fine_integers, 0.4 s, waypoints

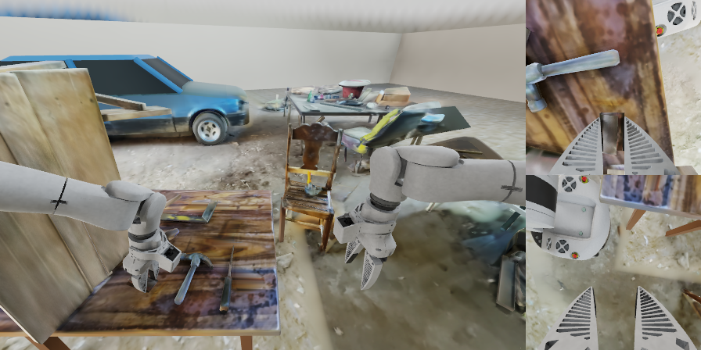R 420 -236 146, 1 0 -100, 98 18 1, 71. L 449 377 51, 6 25 -97, -96 28 1, 35. Base. Camera 48 25 667, 87 0 -50, 0 -100 0
41956,-23573,14596,20115,24109,98,7084,44874,37662,5091,-17551,23421,2426,3514,0,0,0

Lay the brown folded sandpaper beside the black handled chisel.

41957,-23573,14592,20125,24100,88,7085,44755,36084,7985,-11906,26501,1650,0,0,0,-5
